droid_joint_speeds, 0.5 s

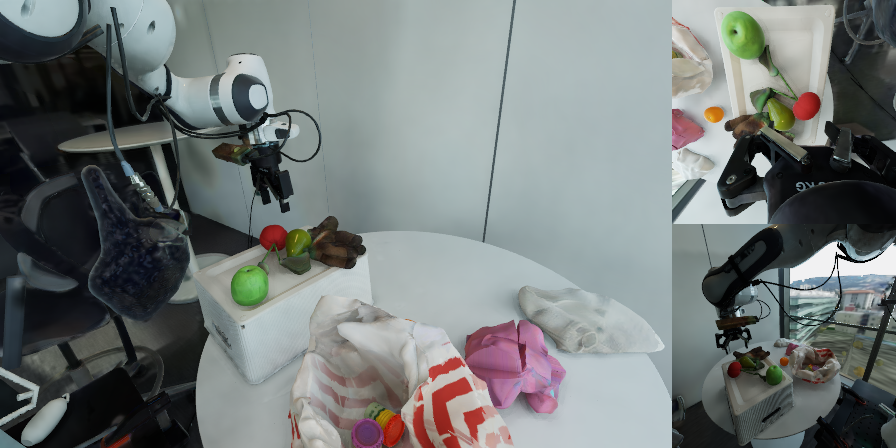R joints 17 27 11 -94 -9 121 35, 610 291 285, 1 -3 -100, 7 100 -3, 88. Camera 196 -383 596, 61 67 -43, 71 -70 -8

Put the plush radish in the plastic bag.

[0.02, 0.01, 0.01, 0.01, 0.00, 0.01, 0.02, 0.00]
